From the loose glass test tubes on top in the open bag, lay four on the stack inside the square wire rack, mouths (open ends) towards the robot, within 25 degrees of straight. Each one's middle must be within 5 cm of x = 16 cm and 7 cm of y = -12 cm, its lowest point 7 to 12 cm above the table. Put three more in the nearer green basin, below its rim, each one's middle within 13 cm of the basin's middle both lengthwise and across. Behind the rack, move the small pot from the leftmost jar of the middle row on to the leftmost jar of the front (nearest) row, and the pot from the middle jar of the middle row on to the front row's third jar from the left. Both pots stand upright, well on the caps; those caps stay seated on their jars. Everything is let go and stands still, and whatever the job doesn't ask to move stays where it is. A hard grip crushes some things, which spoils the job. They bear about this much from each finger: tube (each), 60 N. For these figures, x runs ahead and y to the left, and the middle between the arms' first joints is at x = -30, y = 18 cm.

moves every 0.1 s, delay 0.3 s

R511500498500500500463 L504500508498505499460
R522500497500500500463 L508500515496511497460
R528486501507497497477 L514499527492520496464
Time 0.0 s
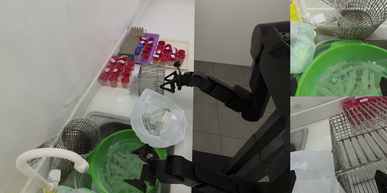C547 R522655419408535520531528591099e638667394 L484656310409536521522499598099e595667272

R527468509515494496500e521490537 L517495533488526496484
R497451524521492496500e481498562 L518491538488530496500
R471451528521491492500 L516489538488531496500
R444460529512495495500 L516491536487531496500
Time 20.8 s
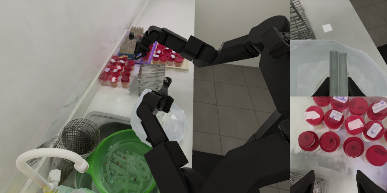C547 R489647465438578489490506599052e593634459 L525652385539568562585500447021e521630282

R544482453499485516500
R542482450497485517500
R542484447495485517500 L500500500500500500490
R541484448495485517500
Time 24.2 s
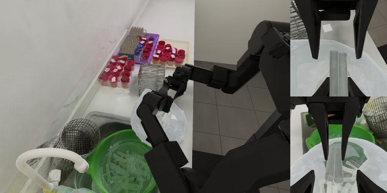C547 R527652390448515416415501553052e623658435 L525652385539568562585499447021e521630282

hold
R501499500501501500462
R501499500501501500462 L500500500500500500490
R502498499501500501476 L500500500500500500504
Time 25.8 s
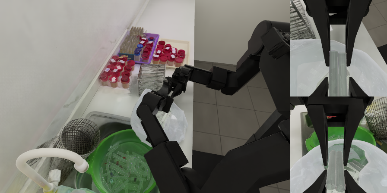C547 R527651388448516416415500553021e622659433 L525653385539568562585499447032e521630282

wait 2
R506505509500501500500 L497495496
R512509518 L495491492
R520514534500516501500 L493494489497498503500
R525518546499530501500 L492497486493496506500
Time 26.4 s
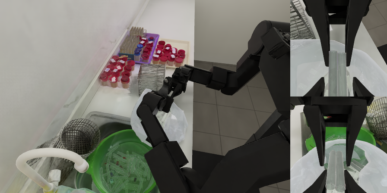C547 R527651388448514416415499552021e626659431 L525652384540568562585499447034e520630282

R532510543495536504500 L503513495491496507500
R530505538496536506500e552506420 L512526506490496507500
R526501547496538507500e536500425 L515533510493498504500
R527505550498537505500 L518534511
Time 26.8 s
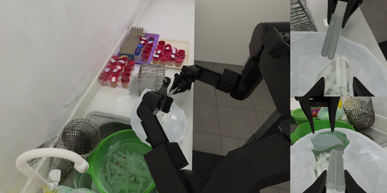C547 R536658404423513437437498577021e640661417 L523653382532575558588500452034e520630281

R521506546497533505500 L509533506
R517505542498529504500 L501532503
R512505531499521502500e506496478 L501525502
R509502519498513502500e509495490 L502519501
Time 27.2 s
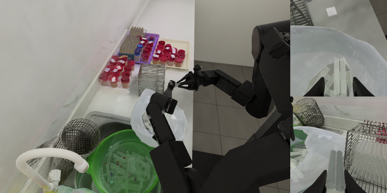C547 R545659424401501484484499599021e651662391 L527665386527579555588502453034e523634285

R505503503500504499500 L501512500
R501501499 L500508499
R500500497 L501506499
R500500497 L501505499
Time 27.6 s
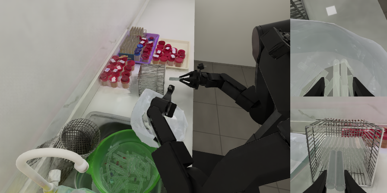C547 R549661434400499506506501600021e652661382 L528671387528579554588501453034e525636286

R500501497 L501505498
R500500498 L501505498
R500501498 L500505499
L499503499
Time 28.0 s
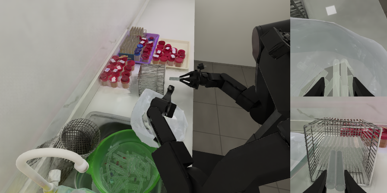C547 R549660434400499506506500600021e652661382 L528671387528579554589501453034e525636286

hold
hold
hold
hold
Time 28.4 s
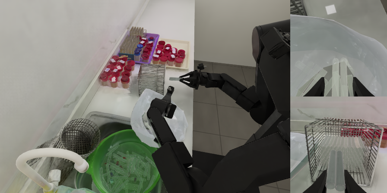C547 R549661434400499506506500600021e652661381 L528672387528580554589500454034e525637286

R490501499500501500500 L501505500
R480502497500503500500 L502509501
R461501495499504502500 L504514502
R446499494499505503500e464514505 L505515504499500500500
R445499497498504503500e467512515 L505512504
R453506495 L504509503
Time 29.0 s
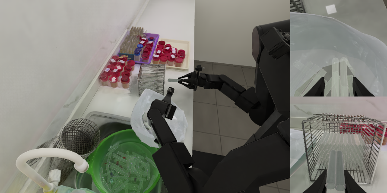C547 R543663433401502511511498599021e648663380 L528675387527580554589501454034e526638286

R457507506499501499500 L501507502
R456503509 L501507502
R465503507e479505528 L501508502
R473506506e489503530 L502508502
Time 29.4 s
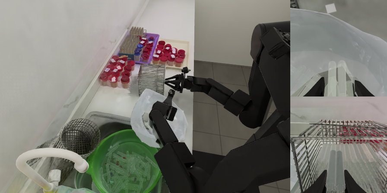C547 R523663432401500516516500599021e636667383 L529679388527580553589500454034e528640288

R483510504 L502507502
R486512505 L501506502
R490506505 L501504502
R494503505e498500512
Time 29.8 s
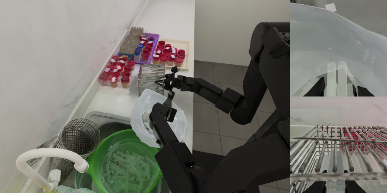C547 R513664433401500516516500599021e628669389 L530682388527580553589500454034e528640288

R497502506e501500511
R498503504
R498503505
R498503505
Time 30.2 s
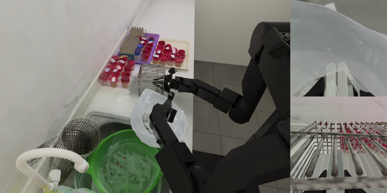C547 R511665433401500516516500599021e627669391 L530683389527580553589500454034e528641289

R499501505
R499499503
R499499502
R499499502
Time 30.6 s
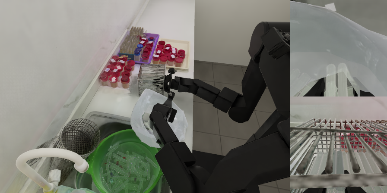C547 R511666434401501516516500599021e627669392 L530683389527580553589500454034e528641289

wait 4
R500500500500501501514 L500499500500500500480
R500500500500501501514 L500500500500500500480
R500501499500500499510 L500499500500500500490
L500499500500500500494
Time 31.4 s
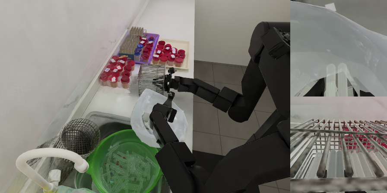C547 R511665434401500516516501599024e627669392 L530683389527580553589500454024e528641289

L500499500500500500494
L500499500500500500494
L500499500500500500504
R508498498 L497490494
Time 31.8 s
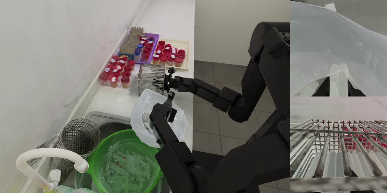C547 R511666434401500516516501599033e628669392 L530683389527580553589500454021e528641288

R516496497 L495482488
R528494496 L489471484502498500500
R538496496e542492499 L483464480503496499500
R546497492502501500518e551487499 L481459490507488491500
R549496484505498499518 L483459499511480484500
R539489480516498498510 L487465502512477480500
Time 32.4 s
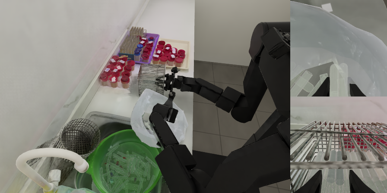C547 R519664434402499518518502598034e635667391 L530677384531579553589495456021e529640284

R528482476527498498500 L494471499512477476500
R519478471529496499500e533485506 L493478498512477476500
R518479469529496498500e533484510 L492479499513477477500
R517483466530494496500 L492484499512476476500
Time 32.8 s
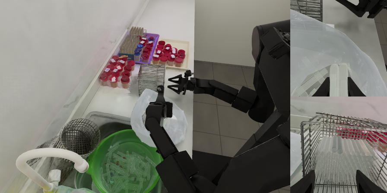C547 R534663428401500516516478596051e652662389 L524662386531560574594470484021e533643277

R514481466529495498500 L494486500513477476500
R508480461529495499500 L496484502514477476500
R505483456528496499500e514491503 L497482504514477476500
R500483450527496499500e508495505 L497480504514477477500e548527517
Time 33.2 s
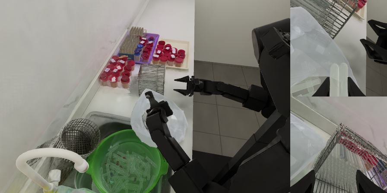C547 R540657417401499512510437577051e661657390 L520658386518537591578439509021e547653275

R497486445527494497500 L496481503514477477500e550524522
R495484449526495498500 L496479503515476477500
R496484452525496499500 L494480501514476477500
R493486460519497500500e489506510 L495479501514479480500
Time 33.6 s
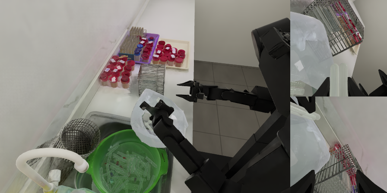C547 R539653400400500507503409542051e663656390 L517655388494519598544413520021e564663280

R489487467513498500500e483510512 L495480501512482483500
R486489480508496501500 L496485499509487488500
R486489494501498503500 L496487497507491493500e507501506
R493494500 L497492496503496496500e498500497
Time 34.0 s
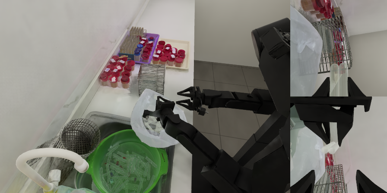C547 R536651384400503504498401510051e660658391 L515651389468511594508401515021e580668290

R498498499e496502506 L499495496
Re500500505 L498495496
R501500497 L498495496
L498495496
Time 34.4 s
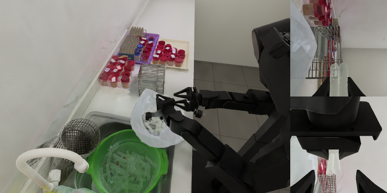C547 R532648383400500504501400509051e655660393 L514649390461509592498400509021e585669295

L498495496
L498497497
L498498498
L498498499
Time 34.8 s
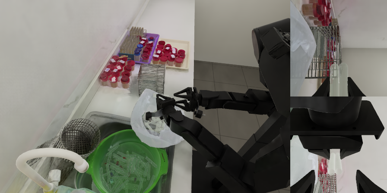C547 R532648383400500503500400509051e655660393 L514648389461509592499400509021e585669295

L498498500
L498498500
hold
hold
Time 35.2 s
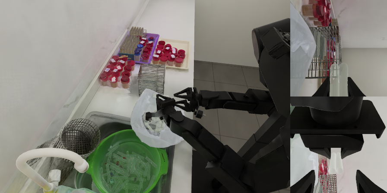C547 R532648383400500503500400509051e655661394 L514648389461509592500400509021e584669294

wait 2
R493499504
R486499509
R481496511
R482500512
R484505508e483506512
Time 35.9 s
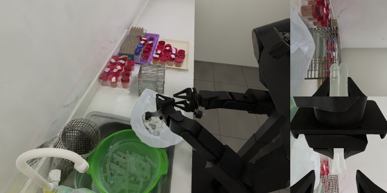C547 R530647383400500502500401510051e653661395 L513648389461508592500400509021e584669294

R485505508e484505512
R491503504
R496503500
R499504500
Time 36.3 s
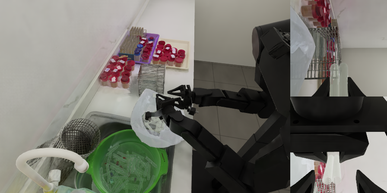C547 R523646387400499503501400509051e647664397 L513648389461508592500400509021e584669294

R499504500
R499504500500500500463
R499504500500500500463
R500503500500500499477
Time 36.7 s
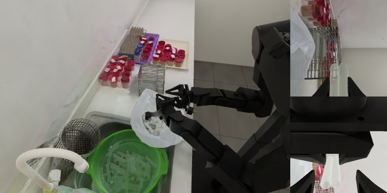C547 R523646387400499502501400509051e645664399 L513648389461508592500400509021e584669294

R500500501500501500494
R500499501500501501494
R500499500500500501494
hold
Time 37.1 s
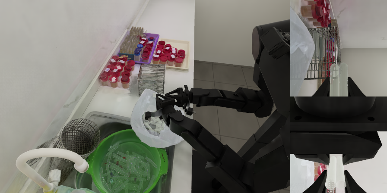C547 R522648387400500502500400509021e645664399 L513647389461508592500400509021e584669294

R500500501500500500504
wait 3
R500500500500500500490
R500500500500500500504
L501501500500500500515
L501501500500500500515
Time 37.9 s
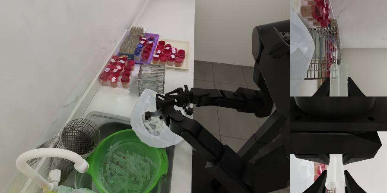C547 R522647387400500502501400509021e645664399 L513647389461508592500400509021e584669294

L500502500500500500510
hold
hold
hold
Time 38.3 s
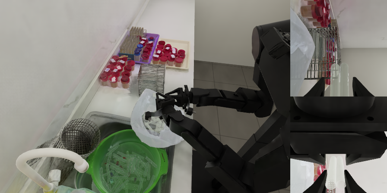C547 R522647387400499502501400509021e645664399 L513647389461508592501400509034e584669294

R510501507 L504499491
R520502513499500500500 L508498483
R528508526485500501500 L513497473
R529508534471500503500 L516495467e516499468
R525511541469502502500 L513495472e512499472
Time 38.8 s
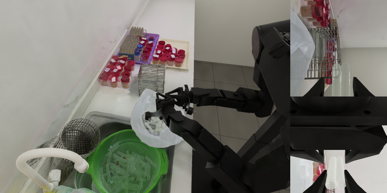C547 R525648389400499502501401511021e648663399 L514647386461509592502401510034e585669291

R524514539468501502500 L509495479
R523518541468501501500 L505495491
R522519542467500500500e521485515 L504496497
R520519545468500501500e517486521 L502499499
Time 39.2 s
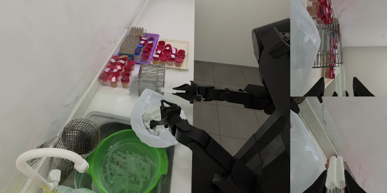C547 R535650401400492502508419558021e660657400 L518647376461509592501401511034e589669282

R519519545468499501500 L502499499
R517522548467500500500 L502499499
R515521550468500501500
R490518550478502500500
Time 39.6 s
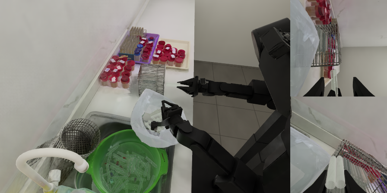C547 R543655418401489506510463593021e666653405 L519646375461508592501400510034e590669282

R467516549487504499500
R450503537493504502500
R449500526501503501500 Le497499495
R455503514 Le496499495
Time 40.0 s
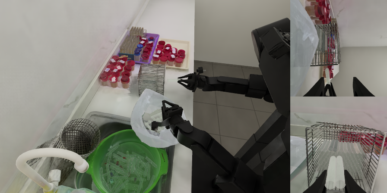C547 R541662437401491513512501599021e663653413 L519646375461508592501400509034e590669281

R455506506500500499500
R462505504 L500498503
R469505502501500499500 L500498503
R479509500 L500499501
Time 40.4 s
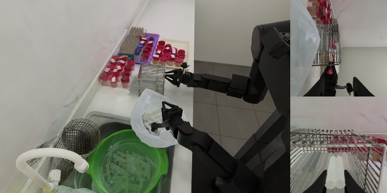C547 R522662445402489516516502599021e646660418 L519647374461509592500400509034e590668280

R485511498 L499499501
R492508498
R495504497
R497501496
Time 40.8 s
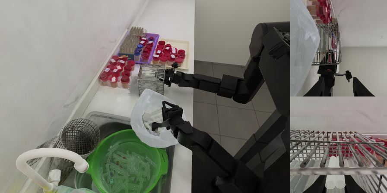C547 R514663447402489517517501599021e636662421 L520647375461509592500400509034e590668280

R497501496
R497501497
R497501497
R498501498
R499501498
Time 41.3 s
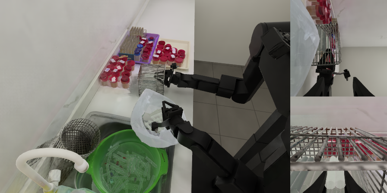C547 R513664447402490517517501599021e635662421 L519646375461508592501400509034e589668280

hold
hold
hold
R500500500500500500514
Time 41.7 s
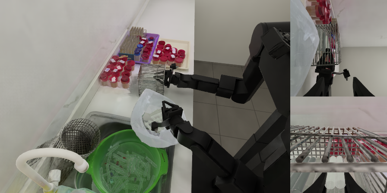C547 R513664446402490516516500599021e635662421 L519646375461508592501400509034e589668280

R500500500500500500514
R500499500500500500510
hold
hold
hold
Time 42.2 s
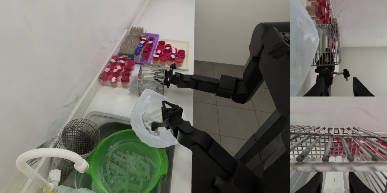C547 R513665446402490516516500599033e635662421 L519646375461508592501400509034e589668280

hold
R510497498
R520495496
R537493494500500500516
R549494495500501500516
R552493494499501501509
R549492493
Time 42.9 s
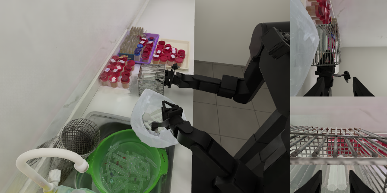C547 R518664444402490516516500599041e641661419 L519646375461508592501400509034e589668280

R537492495
R527494497
R514493499
R507494500
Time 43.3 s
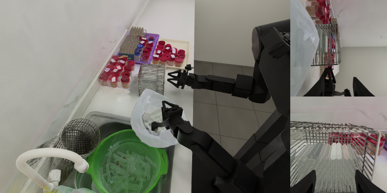C547 R536664442402492516516499599049e656656416 L519646375461508592501400509034e589668280

R504496500
R504496500
R504496500
R504496500
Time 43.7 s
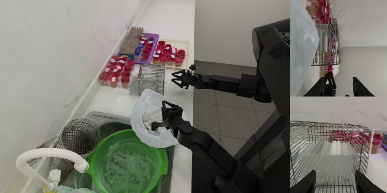C547 R539663441402491516516499599049e660654415 L519646375461508592501400509034e589668280

R504498500
R502499501
hold
hold
hold
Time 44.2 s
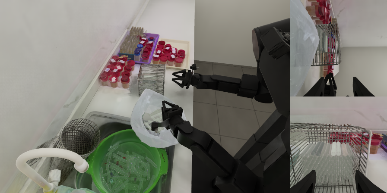C547 R539662442402490517517500599049e661654414 L519646375461508592501400509034e589668280

hold
hold
hold
hold
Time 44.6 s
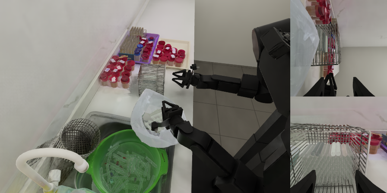C547 R539662442402490517517501599049e661654414 L519646375461508592501400509034e589668280

hold
hold
hold
hold
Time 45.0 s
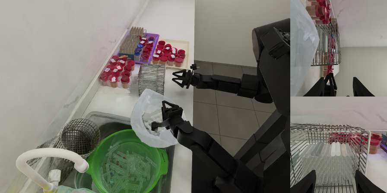C547 R539662442402490517517501599049e661654414 L519646375461508592501400509034e589668280

hold
hold
hold
hold
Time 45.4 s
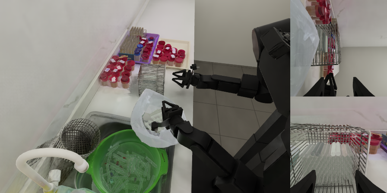C547 R539662442402490517517501599049e661654414 L519646375461508592501400509034e589668280

done
